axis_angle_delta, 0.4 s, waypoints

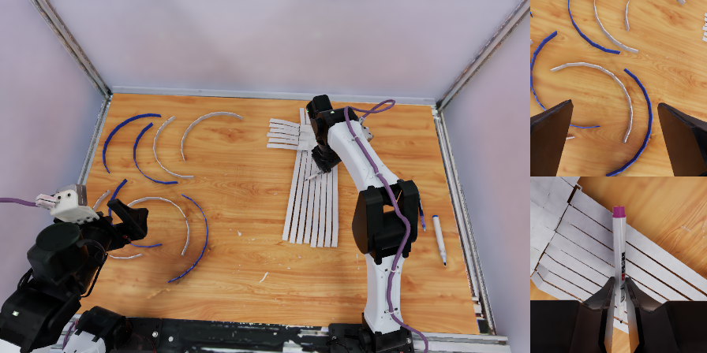R 442 -213 54, 14 -30 -95, -85 -53 4, 9. L 240 265 211, 89 2 -46, 17 -94 28, 87. Camera 49 -48 855, 41 1 -91, 2 -100 0

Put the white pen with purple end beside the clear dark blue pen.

right position: -1.0 -16.6 2.3; rotation: 0.04 -0.05 1.00 30.6; gripper: 0.0
left rotation: -0.21 -0.97 0.10 0.1
